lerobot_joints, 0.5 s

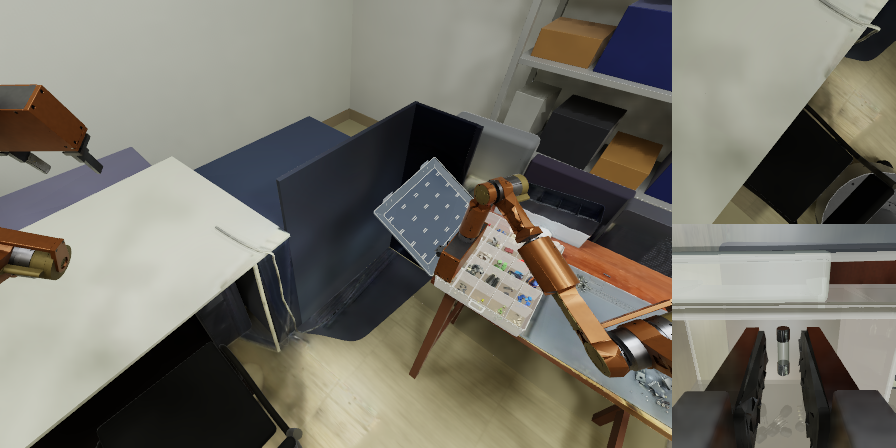R joints 149 -77 -99 -64 26 107 -29, 664 -300 21, 0 0 -100, 76 -65 0, 11. L joints 12 69 -86 -110 -48 148 -47, 606 457 408, 34 -2 -94, -1 -100 2, 84. Base. Camera 163 -3 728, 70 1 -72, 1 -100 0
{"right_j1.pos": 149.2, "right_j2.pos": -77.4, "right_j3.pos": -98.5, "right_j4.pos": -64.2, "right_j5.pos": 25.8, "right_j6.pos": 107.5, "right_j7.pos": -29.5, "right_grip.pos": 13, "left_j1.pos": 12.2, "left_j2.pos": 68.7, "left_j3.pos": -85.6, "left_j4.pos": -110.2, "left_j5.pos": -47.5, "left_j6.pos": 147.6, "left_j7.pos": -47.3, "left_grip.pos": 100, "forward.pos": 0.0, "left.pos": 0.0, "turn_left.pos": 0.0}

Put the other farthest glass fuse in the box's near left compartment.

{"right_j1.pos": 151.4, "right_j2.pos": -76.0, "right_j3.pos": -97.1, "right_j4.pos": -68.8, "right_j5.pos": 27.0, "right_j6.pos": 114.3, "right_j7.pos": -28.9, "right_grip.pos": 23, "left_j1.pos": 12.2, "left_j2.pos": 68.7, "left_j3.pos": -85.6, "left_j4.pos": -110.2, "left_j5.pos": -47.5, "left_j6.pos": 147.6, "left_j7.pos": -47.3, "left_grip.pos": 100, "forward.pos": 0.0, "left.pos": 0.0, "turn_left.pos": 0.0}
